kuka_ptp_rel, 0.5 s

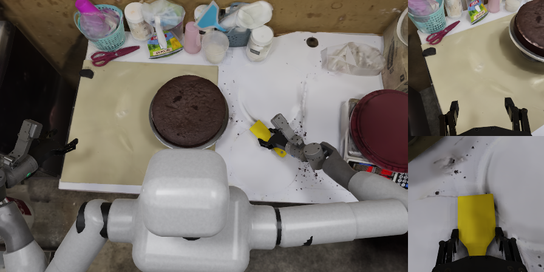R joints 89 83 -137 -109 62 1 6, 365 -269 27, 51 48 -72, 70 -71 2, 56. L joints 55 32 -79 -127 -34 47 -68, 258 427 253, 73 -34 -59, -39 -92 3, 72. Camera -30 -17 1190, 31 0 -95, 4 -100 1

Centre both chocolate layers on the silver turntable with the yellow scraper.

R: PTP_REL {A1 -0.95, A2 -1.18, A3 -0.38, A4 1.07, A5 0.43, A6 -1.56, A7 -0.33}
R: GRIP(21.4)
